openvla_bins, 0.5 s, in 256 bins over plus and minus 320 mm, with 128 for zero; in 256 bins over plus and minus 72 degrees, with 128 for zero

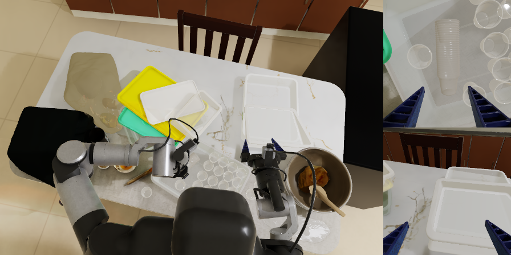R 268 53 1114, -5 -78 62, 100 -5 1, 103. L -52 158 1143, 16 21 96, 67 69 -26, 61. Camera 1218, 2 -38 -92

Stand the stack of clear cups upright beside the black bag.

128 128 128 128 128 128 255 130 134 144 128 128 128 139
